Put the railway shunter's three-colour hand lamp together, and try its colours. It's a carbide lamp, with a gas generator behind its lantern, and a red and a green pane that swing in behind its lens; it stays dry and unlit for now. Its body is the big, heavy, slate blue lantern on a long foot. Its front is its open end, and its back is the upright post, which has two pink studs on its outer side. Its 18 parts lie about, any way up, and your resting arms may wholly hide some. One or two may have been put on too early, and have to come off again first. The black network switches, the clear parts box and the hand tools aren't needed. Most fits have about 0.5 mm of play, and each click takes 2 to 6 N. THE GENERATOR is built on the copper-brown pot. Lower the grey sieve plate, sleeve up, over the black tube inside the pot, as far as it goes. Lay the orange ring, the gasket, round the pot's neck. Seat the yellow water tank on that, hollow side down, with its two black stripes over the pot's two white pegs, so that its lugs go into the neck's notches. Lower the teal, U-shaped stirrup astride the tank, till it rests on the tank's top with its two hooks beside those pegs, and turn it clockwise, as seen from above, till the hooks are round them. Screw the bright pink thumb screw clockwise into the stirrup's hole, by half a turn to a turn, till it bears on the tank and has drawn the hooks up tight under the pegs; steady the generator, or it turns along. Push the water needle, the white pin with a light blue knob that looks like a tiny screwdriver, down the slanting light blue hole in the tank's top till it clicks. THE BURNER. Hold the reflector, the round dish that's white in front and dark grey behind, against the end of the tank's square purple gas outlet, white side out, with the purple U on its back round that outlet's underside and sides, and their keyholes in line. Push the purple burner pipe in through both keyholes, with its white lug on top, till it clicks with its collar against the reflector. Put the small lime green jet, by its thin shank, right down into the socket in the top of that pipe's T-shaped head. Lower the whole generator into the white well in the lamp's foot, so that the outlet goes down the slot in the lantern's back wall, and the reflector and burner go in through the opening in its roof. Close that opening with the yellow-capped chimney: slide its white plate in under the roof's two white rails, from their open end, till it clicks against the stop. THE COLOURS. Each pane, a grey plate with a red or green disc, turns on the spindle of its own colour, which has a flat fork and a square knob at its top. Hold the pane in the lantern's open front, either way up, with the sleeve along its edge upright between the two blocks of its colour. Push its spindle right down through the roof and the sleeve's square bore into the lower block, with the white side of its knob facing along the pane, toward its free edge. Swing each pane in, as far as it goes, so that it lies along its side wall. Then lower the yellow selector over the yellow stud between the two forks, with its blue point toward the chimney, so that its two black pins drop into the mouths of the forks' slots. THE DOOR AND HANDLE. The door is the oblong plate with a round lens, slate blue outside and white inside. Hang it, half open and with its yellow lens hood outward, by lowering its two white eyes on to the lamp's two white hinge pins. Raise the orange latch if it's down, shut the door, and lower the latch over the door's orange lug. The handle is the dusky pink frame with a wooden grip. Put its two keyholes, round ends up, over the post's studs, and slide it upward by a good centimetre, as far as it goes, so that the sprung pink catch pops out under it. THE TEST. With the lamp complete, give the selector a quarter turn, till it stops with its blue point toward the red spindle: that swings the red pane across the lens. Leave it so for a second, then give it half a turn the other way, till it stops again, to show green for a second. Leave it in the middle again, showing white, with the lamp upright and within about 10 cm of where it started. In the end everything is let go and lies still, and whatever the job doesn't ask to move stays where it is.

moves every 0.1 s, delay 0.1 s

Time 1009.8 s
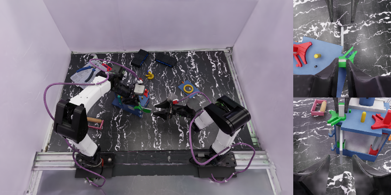C560 R501719353403502525525499597037 L488706356578560482479499402011

R500500498 L498504499
L498504499
L498504499
L498504499
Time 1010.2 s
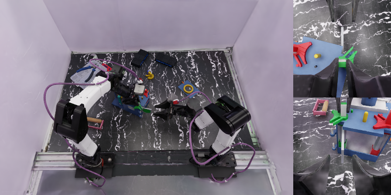C560 R502719352403502524524499597037 L488706356578560482479499402011

L498504499
L498504499
L498504499
L499502500500492501490
L499500501500484500490
L499500503500476500490
L499500505500472500490
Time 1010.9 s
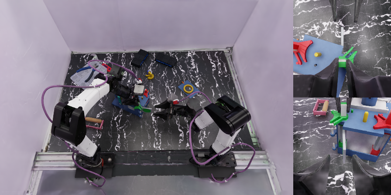C560 R502719352403502523523499597037 L488706356580559489486500401011

L499500505499471501490
L499500506499470501490
L499500505498469501490
L498500505498469501490
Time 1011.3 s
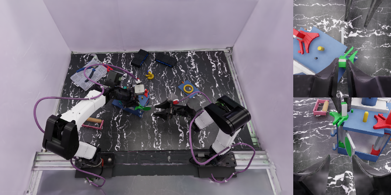C560 R502719352403502523523500597037 L488706357581558510512501401011

L498501505497468501490
L497501505497468500490
L497500505497468500490
L497501504497468499490
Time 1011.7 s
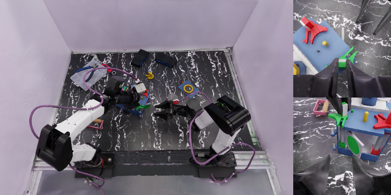C560 R502719352403502523523500597037 L489706359574559532539500408011

L496501504498468499490
L496500504498468499490
L496500504498468499490
L495501504498468499490
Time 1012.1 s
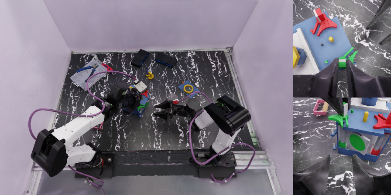C560 R502719352403502523523500597037 L489706360562560551564500423011

L495501504499468499490
L495501504499469498490
L495501503499469498490
L495501503499469498490
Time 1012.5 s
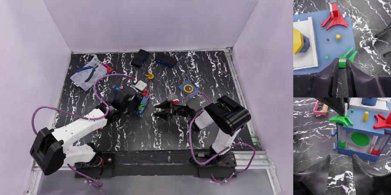C560 R502719352403502523523500597037 L488706362545559567583500445011

L495499503499469499490
L495497503499469499490
L494498502499469499490
L494498502499469498490
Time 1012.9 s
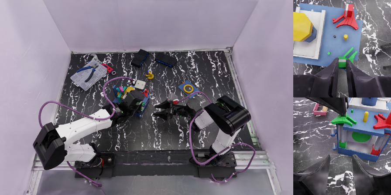C560 R502719352403502523523500597037 L487706363527559576594499467011

L494498502499469498490
L494499501499469498490
L495499500499470498490
L495500500499470498490
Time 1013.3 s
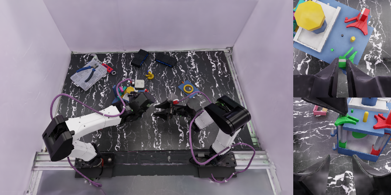C560 R502719352403502523523500597037 L486706364501559581600500499011

L495501500499471498490
L495501500499470498490
L495501499499470498490
L495500499499470498490
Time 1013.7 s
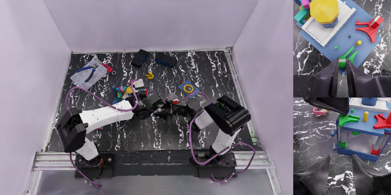C560 R502719352403502523523500597037 L485706364478559578596500527011

L495500499499470498490
L496500499500478497490
L496500499500485497490
L497500500500492497490
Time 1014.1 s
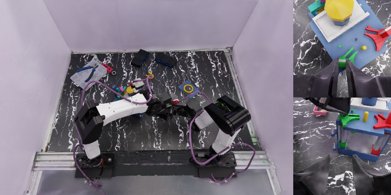C560 R502719352403502523523500597037 L483706364460558570587501549011

L498500500500495497490
L499500500499497498490
L499500500499497498490
L499500500499497498490
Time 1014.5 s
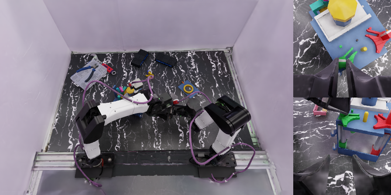C560 R502719352403502523523500597037 L483706364458558570585499552011

L499500500499498498514
L499500500499498499506
L499500500498498499505
L500496500499498498500
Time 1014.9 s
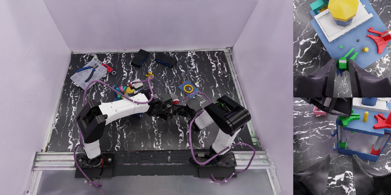C560 R502719352403502523523500597037 L483707365457558569585500553019

L500495499498499497500
L501495499499499497500
L503495498
L503488498
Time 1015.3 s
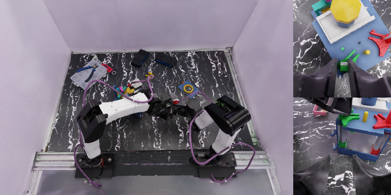C560 R502719352403502524524500597037 L482707365456558568584500554017

L503480499
L503474500
L501472500
L499479499
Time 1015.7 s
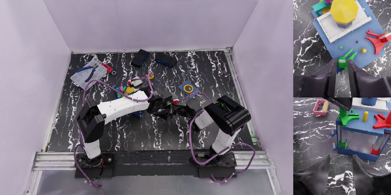C560 R502719352403502524524500597037 L483704365457560567584499555017

L498487499
L499493499
L500494500
L502494501
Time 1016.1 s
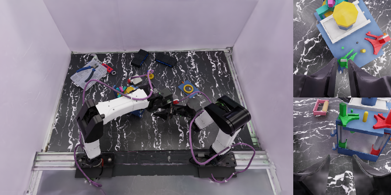C560 R502719352403502524524500597037 L482700364456560567584500555017

L502494501
L502494501
L502494501
L501494501
L501495501
L500496501
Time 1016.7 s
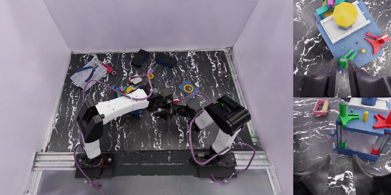C560 R502719352403502524524500597037 L482700364456560567584499555017

L500497501
hold
hold
hold
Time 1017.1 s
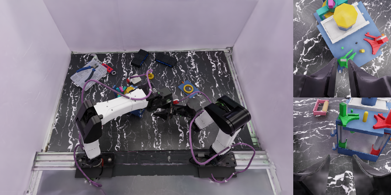C560 R502719352403502524524500597037 L482699364457560567584498555017

hold
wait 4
R508496501 L507488506500500495519
R515493503500500499500 L514475510500500490519
R519492504 L517469512499500488515
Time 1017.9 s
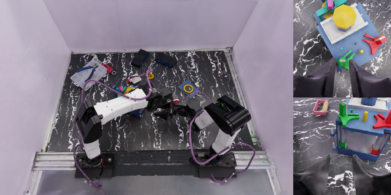C560 R502719353403502524524500597037 L483696365458560569583495555028

R528487504499500498500 L511481507492500489500
R534486501498500497500 L502498501483501493500
R539487500497499496500 L499509497478502495500
R539486500495500496500 L499515494475504496500
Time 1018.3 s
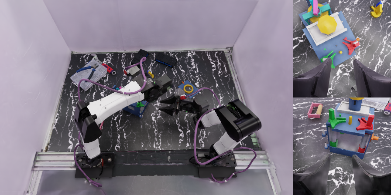C560 R511712357404499528528496596037 L487686370467565569580481557036

R537489499492500495500 L501521491474505496500
R534490501490501495500 L501527489473506497500
R532485505489503496500 L501528487473507496500
R530481509489505496500 L502527487473507495500
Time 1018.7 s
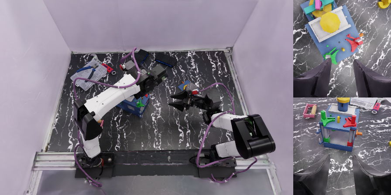C560 R523704360405501532532496595037 L486688370471577557579486559036

R529482509488507496500 L503525487474507494500
R529482510486510495500 L504525486473508493500
R530483510484513495500 L504526485472508492500
R526488508484513496500 L504524485475508492500
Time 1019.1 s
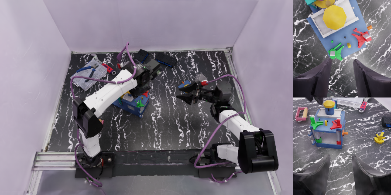C560 R531695365408504539539498592037 L484691369476586545580491559036

R529491507483516495500 L504523484473508489500
R532494507482519494500 L505523483472508487500
R536494507481522492500 L504525481470509485500
R537494505482523491500 L504526480468509484500
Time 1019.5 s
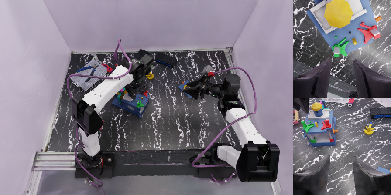C560 R539688368414512551551505586037 L483695368485594530581495558036

R537501499481523490500 L506522480474508487500
R537507495480522490500 L508519481480507491500
R538511490479522489500 L508516482485506494500
R538511487480522488500 L507514484488506496500
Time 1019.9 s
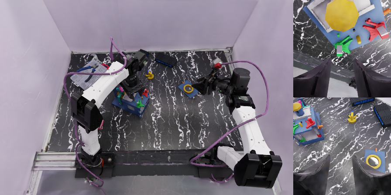C560 R551682370431526567571510569037 L483699366497599513582495556036

R538513482480521487500 L505514486489505498500
R538514478480520486500 L505513487490504498500
R539516474480520486500 L504512489491503499500
R539517471480519485500 L503508492494502499500
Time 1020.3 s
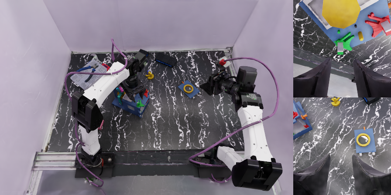C560 R560682368447541574583511554037 L484700364499600509584496554036

R538519467479518485500 L502503496497501499500
R538519465479517484500
R534521465480515485500
R530523467482512486500
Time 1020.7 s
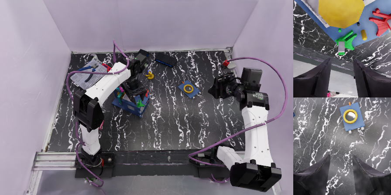C560 R572685360469561573594507535037 L485703362500600503585499552036

R524522470485510488500
R520517475488508490500
R514516480491505493500
R510516485493503495500
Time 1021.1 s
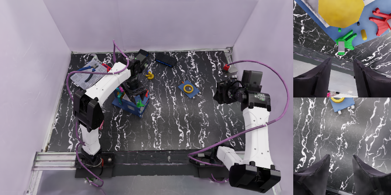C560 R578690354482572567597500525037 L485703362500600502585499552036

R507517487494502497500
R505519488494501498500
R504519489495501498500
R504518490496501498500
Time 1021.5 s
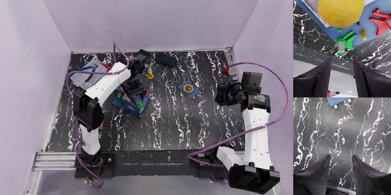C560 R580692352485574566597499523037 L485703362500600502585499552036

R504516492496501498500
R503512494497501498500
R503509496
R502508496
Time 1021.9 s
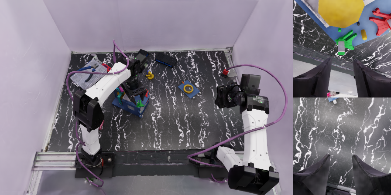C560 R580695350487576564597498522037 L485703362500600502585499552036

R502507496
R501507496
R501507496
R501506497
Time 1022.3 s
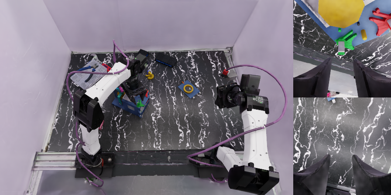C560 R581696350487576564598498522037 L485703362500600502585499552036

R501503498
hold
hold
hold
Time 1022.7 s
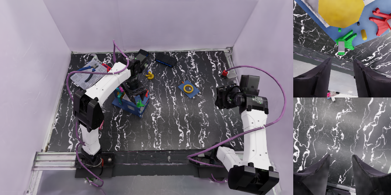C560 R581697350488577563598497522037 L485703362500600502585499552036

L500505500500499501500
L500510499
L500513499500498502500
L500512499
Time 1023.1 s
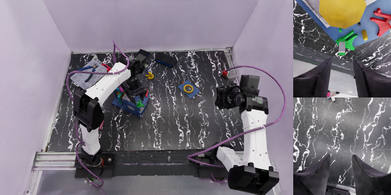C560 R581697350488577563597497522037 L485703362500600502585499553036

L502510502
L503509503
L504511503
L504511503
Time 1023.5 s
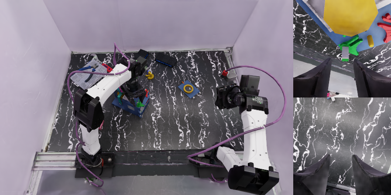C560 R581697350488577563597497522037 L484707361497600500584502554036

L504510503503500499500
L504507503503500499500
L504504503503500499500
L504501503503501499500
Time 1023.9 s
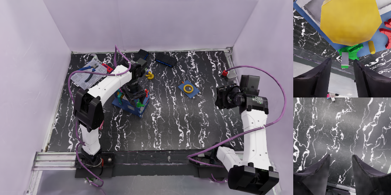C560 R581697350488577563597497522037 L484709361497600500584503554036

L503501502503501499500
L503501502503501499500
L503501502
L502500502
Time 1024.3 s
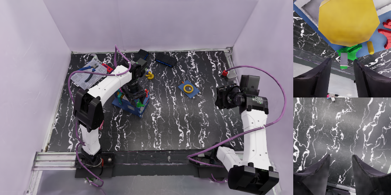C560 R581697350488577563597497522037 L484710361497600501584502554036

hold
hold
hold
hold
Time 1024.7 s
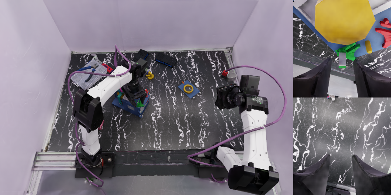C560 R581697350488577563598497522037 L484709362498600502584500554036

hold
hold
L500500499499500500464
L500500499499500500464
L500500499499500500477
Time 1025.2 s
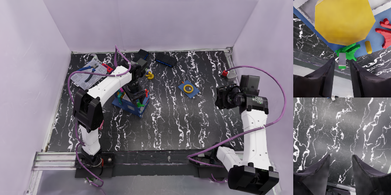C560 R581697349488577563598497522037 L484710362498600503584500554024

L500500500500500500490
L500500500500500500490
L501500500500500500490
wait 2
L500501501500492499490
L499501501500485498490
L499501501499478498490
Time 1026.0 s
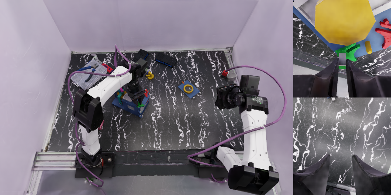C560 R581697349488577563598497522037 L484710362498600503583500555011

L499501500499474498490
L500501500499472498490
L500501499498471498490
L500501500498471498490
